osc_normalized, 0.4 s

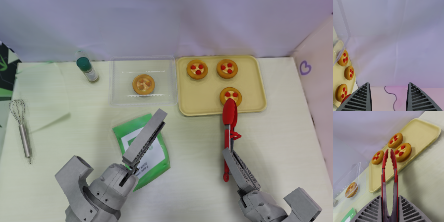R 401 -153 75, 86 22 -46, -18 -72 -67, 26. L 467 43 216, 79 -61 0, 0 0 100, 63. Camera 361 58 625, 30 -7 -95, -6 -100 6

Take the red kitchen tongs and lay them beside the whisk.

[0.187, 0.550, 0.338, 0.664, -0.077, 0.156, 1.00, 0.000, 0.000, 0.000, 0.000, 0.000, 0.000, -0.06]
